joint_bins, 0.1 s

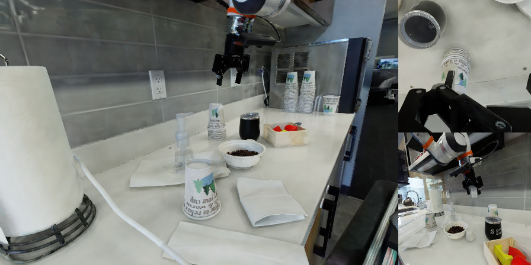R joints 1 -10 2 -131 -2 136 7, 554 24 255, 27 -2 -96, 6 100 0, 88. Camera 44 558 302, 76 -58 -30, -62 -79 -6

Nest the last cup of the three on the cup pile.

133 127 130 124 129 131 125 254
